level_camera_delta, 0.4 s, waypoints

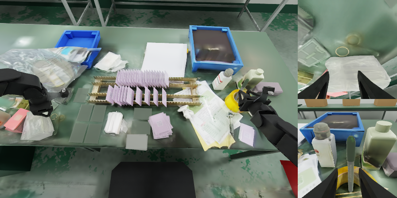R 453 529 339, 0 28 96, 100 0 0, 36. L -465 548 251, -26 96 -14, 51 1 -86, 47. Base. Camera 618, 0 87 50, 100 0 0

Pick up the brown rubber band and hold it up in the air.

R503482474500501500501 L500500500500500500501 B500500500
